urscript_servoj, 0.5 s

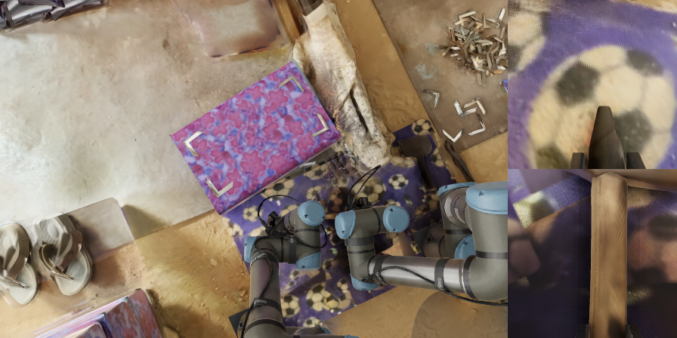R joints -17 -106 -129 -206 -90 -173, 211 -114 33, 6 15 -99, 91 -40 -1, 25. L joints -115 -105 -136 -46 108 -132, 270 168 22, -11 42 -90, 97 25 0, 29. Camera 405 173 1498, 7 -2 -100, -41 -91 -1
servoj([-0.2965, -1.8519, -2.2529, -3.6039, -1.5733, -3.0265]) # right
rq_move(182) # right
servoj([-2.0075, -1.8239, -2.3803, -0.8015, 1.8858, -2.3115]) # left
rq_move(169) # left

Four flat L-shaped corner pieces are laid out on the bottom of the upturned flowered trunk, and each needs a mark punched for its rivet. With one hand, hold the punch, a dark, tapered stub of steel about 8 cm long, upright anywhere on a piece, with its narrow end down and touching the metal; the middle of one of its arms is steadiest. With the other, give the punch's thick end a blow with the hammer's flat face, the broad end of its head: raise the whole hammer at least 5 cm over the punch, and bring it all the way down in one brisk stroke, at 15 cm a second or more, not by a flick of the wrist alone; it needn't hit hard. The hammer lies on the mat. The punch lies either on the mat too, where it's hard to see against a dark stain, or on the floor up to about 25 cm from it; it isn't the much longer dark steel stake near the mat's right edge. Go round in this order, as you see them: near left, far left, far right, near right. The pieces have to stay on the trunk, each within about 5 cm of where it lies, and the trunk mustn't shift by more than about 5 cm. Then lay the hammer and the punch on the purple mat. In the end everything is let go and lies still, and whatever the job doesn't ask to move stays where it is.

servoj([-0.2965, -1.8492, -2.2521, -3.6078, -1.5733, -3.0265]) # right
rq_move(64) # right
rq_move(51) # left
